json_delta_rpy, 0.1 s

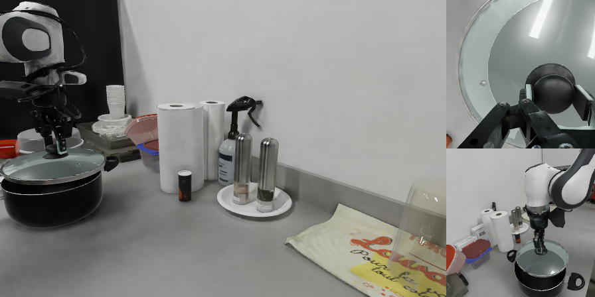R 478 252 191, -2 1 -100, -31 95 1, 47. Camera 248 -587 441, 68 67 -30, 71 -71 3

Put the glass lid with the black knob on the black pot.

{"arm": {"position": {"x": -0.4, "y": 3.1, "z": 0.0}, "grip": 0.08}}
